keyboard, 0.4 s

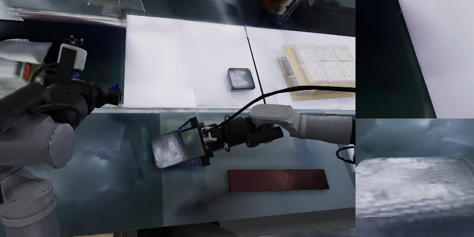R 115 639 152, -89 41 -22, -24 -1 97, 103. L -141 470 290, 14 56 82, 98 1 -18, 103. Camera 696, 16 92 37, 99 -17 0

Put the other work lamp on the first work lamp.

R> d28 r1 w46 e16 x40
